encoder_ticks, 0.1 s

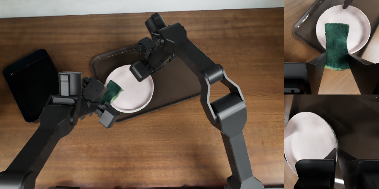R joints 24 141 119 -59 -20 -13, 443 9 49, 0 37 -93, 61 -73 -30, 1. L joints -6 82 42 -20 16 31, 322 166 92, 46 -32 -83, -64 -76 -6, 39. Camera 67 26 791, 36 1 -93, -4 -100 -2
2316,3648,3400,1372,1820,1903,1,1976,2980,2530,1824,2227,2397,39

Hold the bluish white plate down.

2316,3648,3400,1372,1820,1903,0,2078,2918,2518,1735,2237,2454,28
